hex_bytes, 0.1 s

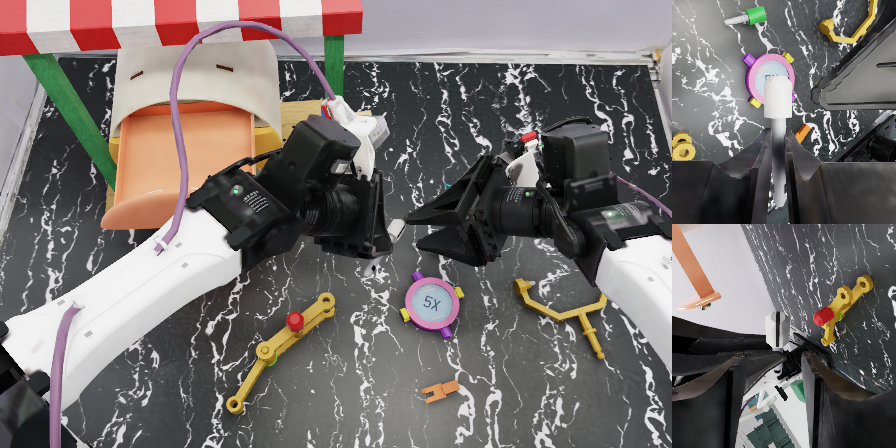R 111 656 321, -77 54 34, 42 83 -36, 42. L 57 662 306, 63 70 34, 77 -51 -38, 9. Camera 853, 0 90 44, 100 0 0

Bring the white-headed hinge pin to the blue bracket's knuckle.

7F880E83180481480F8B8800800800800800800FFF
